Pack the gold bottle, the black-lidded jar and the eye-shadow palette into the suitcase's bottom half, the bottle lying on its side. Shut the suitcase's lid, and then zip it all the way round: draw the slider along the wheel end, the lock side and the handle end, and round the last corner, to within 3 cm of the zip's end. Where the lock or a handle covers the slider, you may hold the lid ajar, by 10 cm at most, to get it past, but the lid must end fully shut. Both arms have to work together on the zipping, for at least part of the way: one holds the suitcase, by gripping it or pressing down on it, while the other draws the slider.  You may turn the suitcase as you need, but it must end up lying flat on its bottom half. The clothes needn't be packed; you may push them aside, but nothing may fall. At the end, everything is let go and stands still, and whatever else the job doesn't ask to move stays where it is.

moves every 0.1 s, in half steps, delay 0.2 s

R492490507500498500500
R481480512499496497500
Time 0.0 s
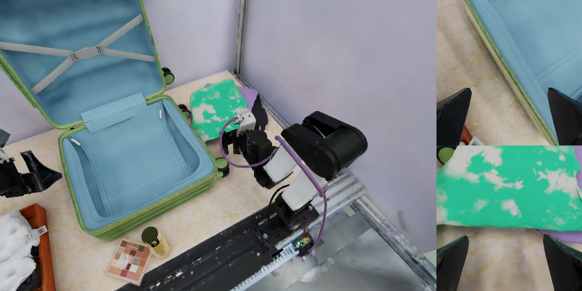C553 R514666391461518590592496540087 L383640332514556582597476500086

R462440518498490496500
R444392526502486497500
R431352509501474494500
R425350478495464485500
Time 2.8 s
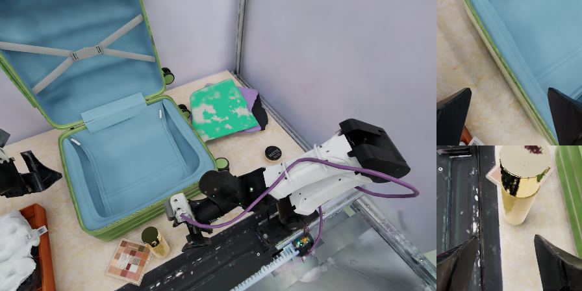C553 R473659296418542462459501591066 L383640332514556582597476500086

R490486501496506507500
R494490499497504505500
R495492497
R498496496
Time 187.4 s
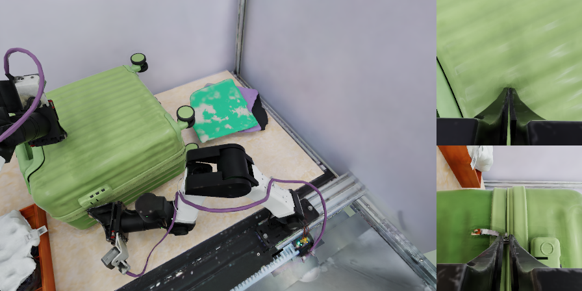C553 R412657310401502487498400499008 L396622355485562577598498521000

R491500472500494500500 L509524496490502497500
R495500476500492500500 L509524496490502497500
R498500478500492500500 L509524496490502497500
R500500479500492500500 L509524496490502497500
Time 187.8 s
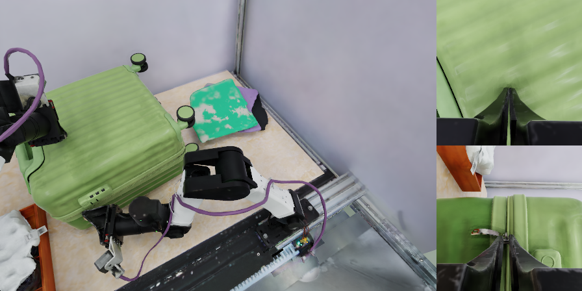C553 R409657308401503488497400499008 L396622355485562577598498521000

R500500479500492500500 L509524496490502497500
R500500479500492500500 L509524496490502497500
R502500480500492500500 L509524496490502497500
R502500480500492500500 L509524496490502497500
R501502482500492500500 L509524496490502497500
R501500482500494500500 L509524496490502497500
R502500485500494500500 L509524496490502497500
R502500485500494500500 L509524496490502497500
R502502485500494500500 L509524496490502497500
R502500485500494500500 L509524496490502497500
R501502487 L509524496490502497500
R501500487 L509524496490502497500
R501500487 L509524496490502497500
R501502489 L509524496490502497500
R501500510 L509524496490502497500
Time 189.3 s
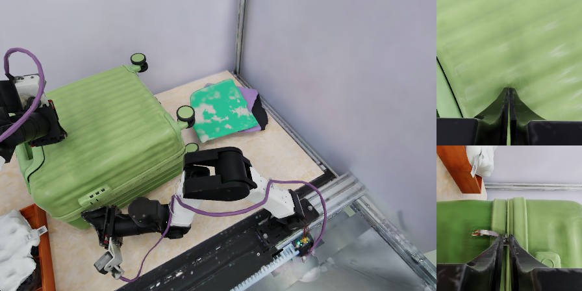C553 R409657306401503485497400499008 L396622355485562577598498521000

R499496530499510502500 L509526496490502497500
R500494532499512502500 L509524496490502497500
R499494530499510502500 L509524496490502497500
R501494523499508502500 L509524496490502497500
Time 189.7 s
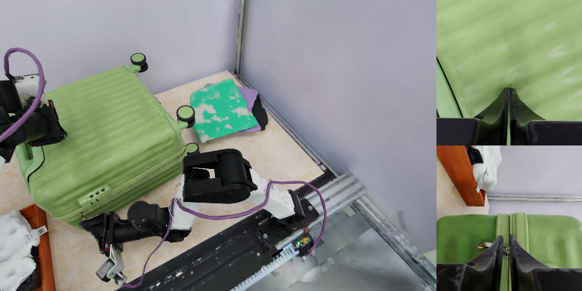C553 R409658302402504480496400499008 L396622355485562577598498521000

R502494517499506502500 L509526496490502497500
R501494510 L509524496490502497500
R502494504 L509524496490502497500
R501494503 L509524496490502497500
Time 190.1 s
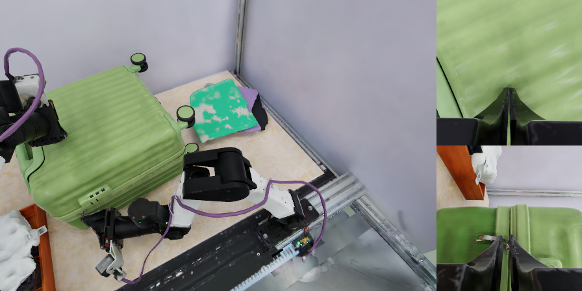C553 R409658305402504483496400499008 L396622355485562577598498521000

R501494503 L509524496490502497500
R501494503 L509524496490502497500
R501494503 L509524496490502497500
R501494503 L509524496490502497500
R501494503 L509524496490502497500
R501494503 L509524496490502497500
R501496503 L509524496490502497500
R501496503 L509524496490502497500
R501496503 L509524496490502497500
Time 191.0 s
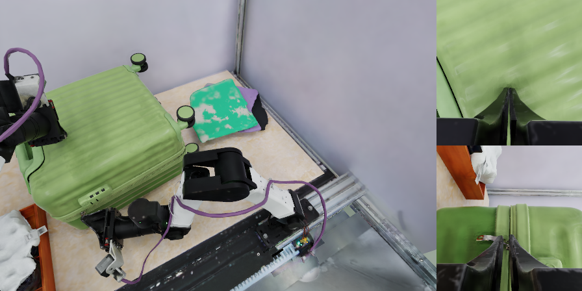C553 R409658305401504483496400499008 L396622355485562577598498521000

R501496503501502503523 L509524496490502497500
R501496503502502501523 L509524496490502497500
R501494503501502503517 L509524496490502497500
R500498496 L509524496490502497500
R500500491 L509524496490502497500
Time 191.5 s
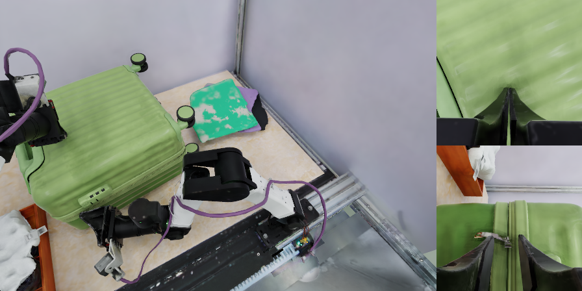C553 R409657307401503486497400500030 L396622355485562577598498521000

R500502491501494498500 L509524496490502497500
R500504491501494498500 L509524496490502497500
R500502496 L509524496490502497500
R499500502 L509524496490502497500
R493500508 L509526496490502497500
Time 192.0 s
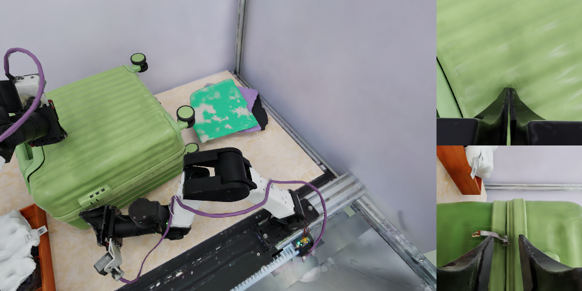C553 R409657307401502487498400500031 L396622355485562577598498521000

R491500511 L509524496490502497500
R491500508 L509524496490502497500
R488500505 L509524496490502497500
R490500501 L509524496490502497500
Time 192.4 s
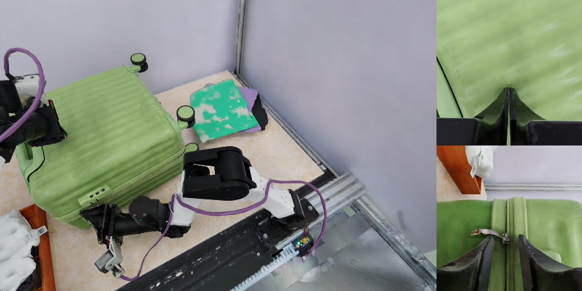C553 R409657308401502486498400500031 L396622355485562577598498521000

R490500501 L509524496490502497500
R491500500 L509524496490502497500
R493500496 L509524496490502497500
R494500494 L509524496490502497500
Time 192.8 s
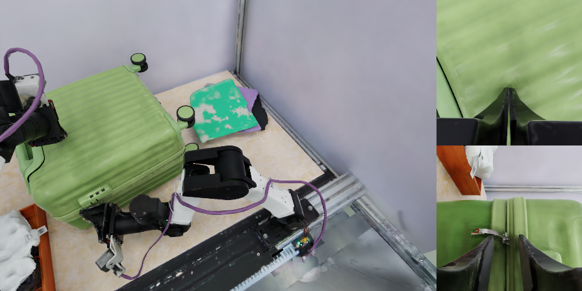C553 R409657308401502484498400500031 L396622355485562577598498521000

R498500492 L509524496490502497500
R498500496 L509524496490502497500
R498500496 L509524496490502497500
R498500496 L509524496490502497500
R498500496 L509524496490502497500
R498500496 L509526496490502497500
R498500496 L509524496490502497500
R498498496 L509524496490502497500
R498496496 L509524496490502497500
R497492498 L509524496490502497500
R498492499 L509524496490502497500
R498492499 L509524496490502497500
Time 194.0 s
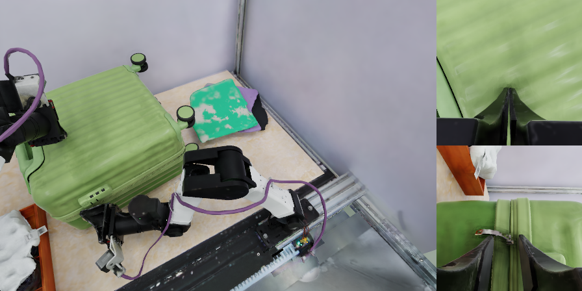C553 R409658308401504484496400500031 L396622355485562577598498521000

R500494500 L509524496490502497500
R500494500 L509524496490502497500
R500494500 L509524496490502497500
R500494500 L509524496490502497500
R500494500501500503495 L509524496490502497500
R500494500499500502495 L509524496490502497500
R500496500499500502495 L509524496490502497500
R500496500499500502495 L509524496490502497500
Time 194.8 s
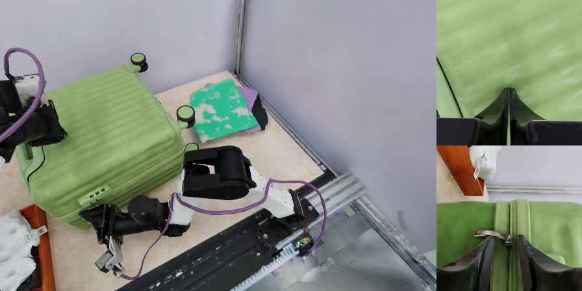C553 R408657308401504484496400499028 L396622355485562577598498521000

R500496500499500502495 L509524496490502497500
R500496500499500502495 L509524496490502497500
R500496500499500502495 L509526496490502497500
R500496500500500500495 L509524496490502497500
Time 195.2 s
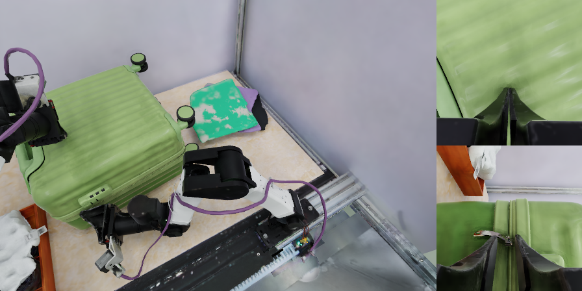C553 R408657308401504484497400499022 L396622355485562577598498521000

R500498500500500500495 L509524496490502497500
R500500500500500500495 L509524496490502497500
R500500500500500500495 L509524496490502497500
R500500500500500500495 L509524496490502497500
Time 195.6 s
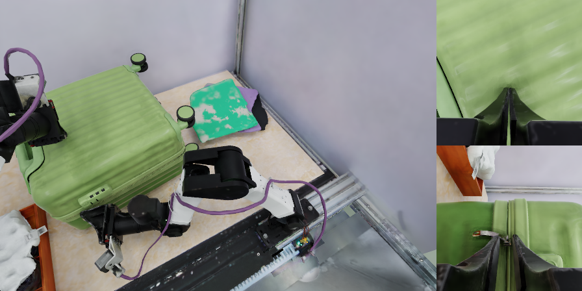C553 R408657308401503484497400499016 L396622355485562577598498521000

R500502500501500498495 L509524496490502497500
R500502500501500498495 L509524496490502497500
R500502500501500498495 L509524496490502497500
R500502500501500498495 L509524496490502497500
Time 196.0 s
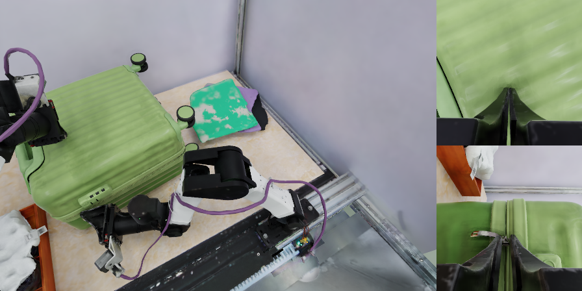C553 R408657308401502484498400499012 L396622355485562577598498521000

R500502500501500498508 L509524496490502497500
L509524496490502497500
L509524496490502497500
L509524496490502497500
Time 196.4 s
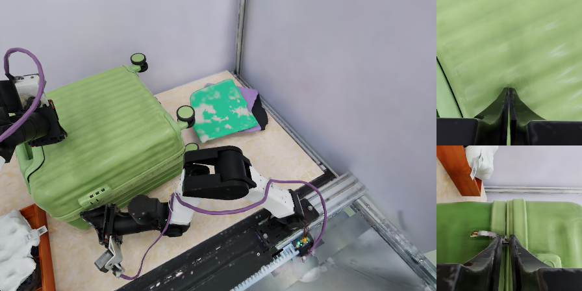C553 R408657308401502484498400499011 L396622355485562577598498521000

L509526496490502497500
L509524496490502497500
L509524496490502497500
L509524496490502497500
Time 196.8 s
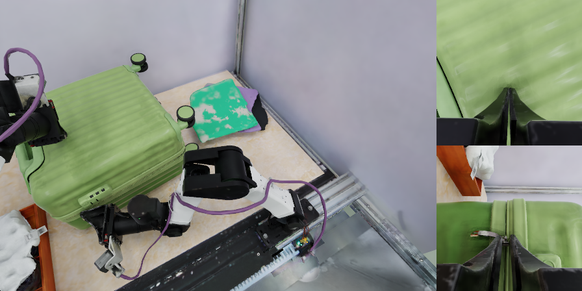C553 R408657308401503484497400499011 L396622355485562577598498521000

L509524496490502497500
L509524496490502497500
L509524496490502497500
L509524496490502497500
L509524496490502497500
R497514494500500496504 L509524496490502497500
R493524489499500493500 L509524496490502497500
R485526482500498491500 L509524496490502497500
R477530475500496491500 L509524496490502497500
R470526472499496493500 L509524496490502497500
R467522470499494497500 L509524496490502497500
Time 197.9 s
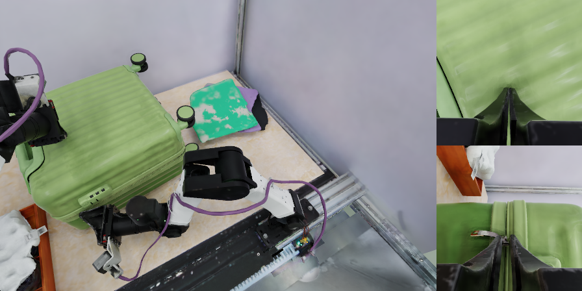C553 R407657307401504485496400499011 L396622355485562577598498521000

R466524471499496497500 L509524496490502497500
R468524475 L509524496490502497500
R470524480498500499500 L509524496490502497500
R470526483 L509524496490502497500
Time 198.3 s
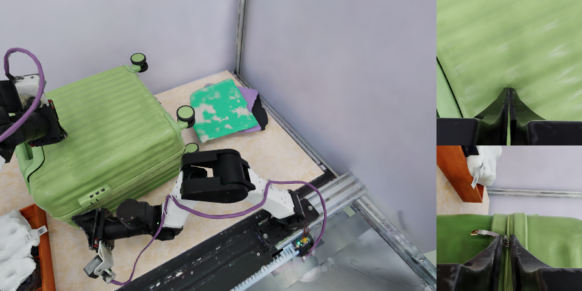C553 R403657305401506485494400498011 L396622355485562577598498521000

R467526486498502499500 L509524496490502497500
R464528491498502499500 L509524496490502497500
R466524495498504499504 L509524496490502497500
R467520497499504502500 L509524496490502497500
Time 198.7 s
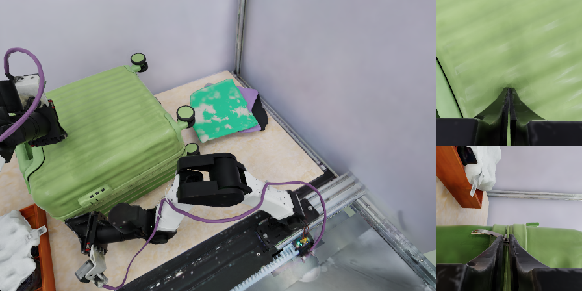C553 R399657303401506486494400498008 L396622355485562577598498521000

R471510498498504503500 L509524496490502497500
R475500495498502508504 L509524496490502497500
R481500496498500508500 L509524496490502497500
R486502497497500505504 L509526496490502497500
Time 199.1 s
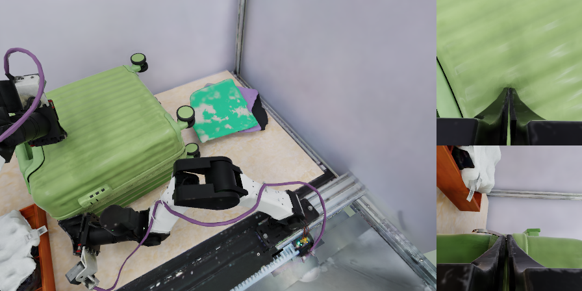C553 R395656302401506488494400498003 L396622355485562577598498521000

R490504497497498505504 L510524494490502497500
R490504497497498505500 L510526494490502497500
R492504498499498506500 L509524496490502497500
R492504498499498506500 L509526496490502497500
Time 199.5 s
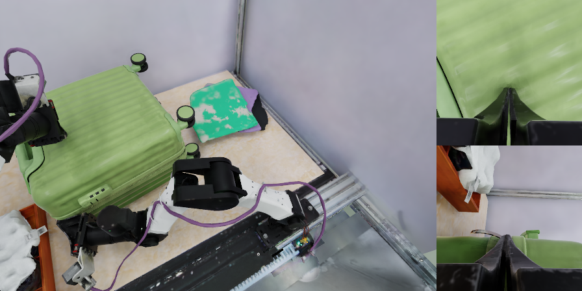C553 R394656302401506489494400498000 L396622356485562577598498521000

R492504498499498506500 L509524496490502497500
R495504497 L509524496490502497500
R498504499 L510524494490502497500
R503506499 L509526496490502497500
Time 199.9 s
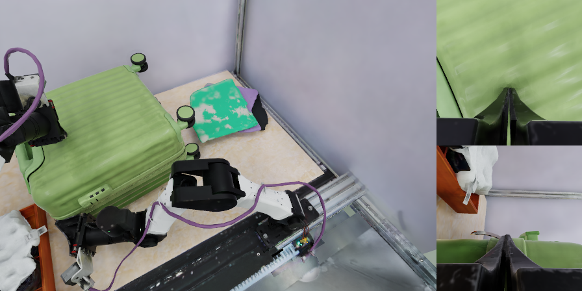C553 R393656302401504489496400498000 L396622355485562577598498521000

R504508500 L509526496490502497500
R503516502 L509524496490502497500
R503520502498500495500 L509524496490502497500
R505520503499502493500 L509524496490502497500
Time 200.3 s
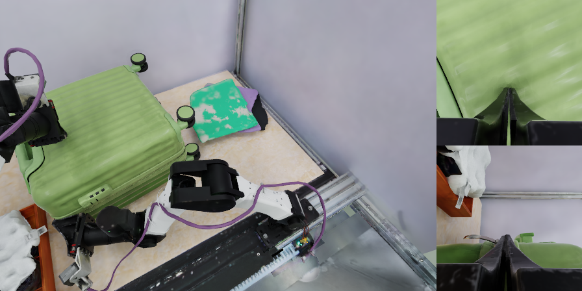C553 R393654302401500488500400499000 L396622355485562577598498521000

R505520503499502493500 L509526496490502497500
R504504500498502495500 L509524496490502497500
R504490500498502495500 L509524496490502497500
R504490500498502495500 L508510491490502497500
R505488498 L506496485490502497500
R518484496499510497500 L512458463491496492500
R531482497498518499500 L518420439494490490500
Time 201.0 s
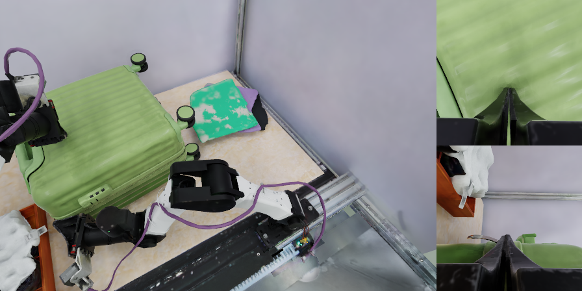C553 R393655301401502488498400499000 L396622355485562577598498521000

R555480497498518499500 L541410399501468478514
R571468497498514503500 L559398380516446472505
R578444505497504510500 L570400360535426467500
R574426515496494516500 L566400356551410467500
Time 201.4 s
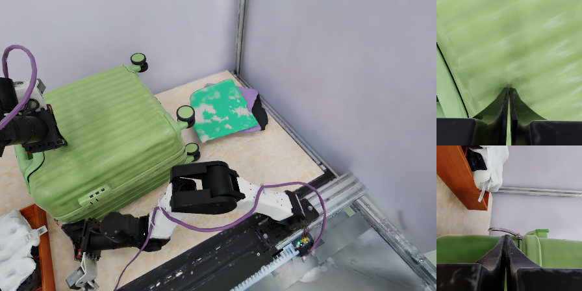C553 R397662301401509492491400498000 L401623345488574566596492527005

R575416522492496514500 L530418370569396463505
R577416526489498512500 L502436391583386460506
R582402530474500497500 L477460415592384456505
R588390536463504484500 L465466436600384453500
